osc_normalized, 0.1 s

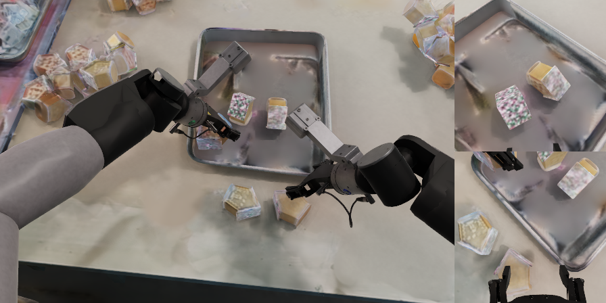R 501 -78 101, 34 32 -88, 71 -71 2, 69. L 627 97 81, 39 -37 -84, -69 -72 0, 58. Camera 114 38 874, 49 5 -87, 11 -99 0

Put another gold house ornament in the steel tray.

[-0.085, -0.038, -0.006, -0.028, 0.028, 0.094, -1.00, 0.002, -0.023, -0.072, -0.008, 0.003, 0.011, 0.51]
